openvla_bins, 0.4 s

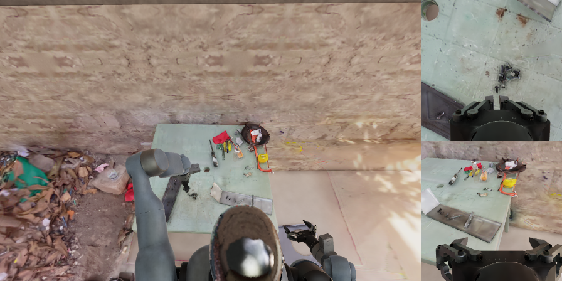R 398 398 1066, -21 -22 95, 97 -17 18, 103. L -143 305 1323, 1 63 78, 31 74 -60, 11. Camera 1256, -1 -64 -77

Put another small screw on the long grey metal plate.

128 128 128 128 128 128 255 131 141 140 127 128 128 25
